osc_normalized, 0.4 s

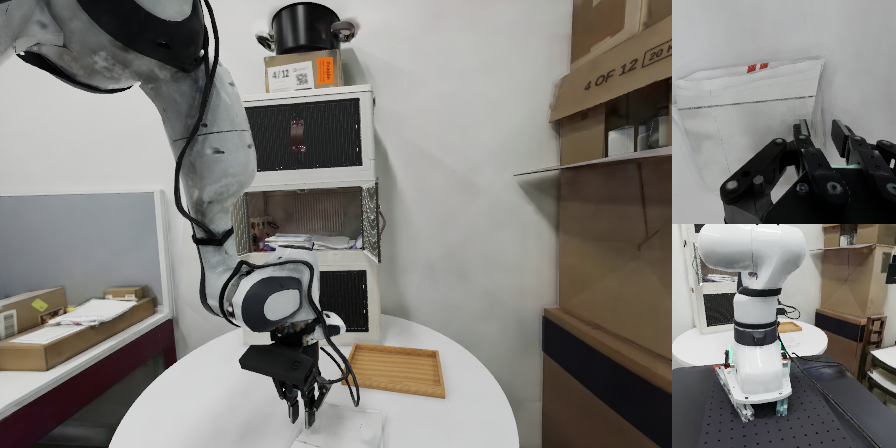R 483 -112 45, 0 0 -100, 8 100 0, 30. Camera 32 -378 463, 93 36 -7, 36 -93 -5

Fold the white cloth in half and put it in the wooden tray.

[-0.001, -0.002, -0.033, 0.000, 0.000, 0.000, 0.32]
